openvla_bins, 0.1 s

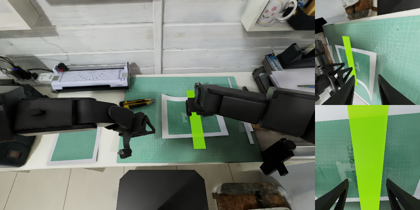R 174 44 635, 0 51 86, 100 1 -1, 63. L -32 97 512, 65 40 65, -76 27 59, 39. Base. Camera 614, -1 -49 -87

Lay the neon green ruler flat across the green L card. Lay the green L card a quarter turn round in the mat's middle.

132 122 113 133 129 128 162 128 128 128 128 128 128 101 128 128 128
